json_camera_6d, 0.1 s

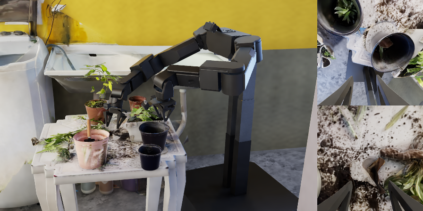R -233 102 1907, -19 98 -8, -90 -14 42, 59. L 18 50 1636, -1 87 50, -58 -41 70, 38. Camera 805, 0 -94 -34
{"right": {"position": [-0.233, 0.102, 1.907], "rotation": [-0.401, -0.157, -0.903, -0.896, -0.141, 0.422], "gripper": 0.059}, "left": {"position": [0.018, 0.050, 1.636], "rotation": [-0.811, 0.290, -0.508, -0.585, -0.410, 0.700], "gripper": 0.038}}

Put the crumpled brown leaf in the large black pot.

{"right": {"position": [-0.241, 0.110, 1.915], "rotation": [-0.408, -0.148, -0.901, -0.891, -0.152, 0.428], "gripper": 0.060}, "left": {"position": [0.018, 0.050, 1.636], "rotation": [-0.811, 0.291, -0.508, -0.585, -0.411, 0.699], "gripper": 0.040}}
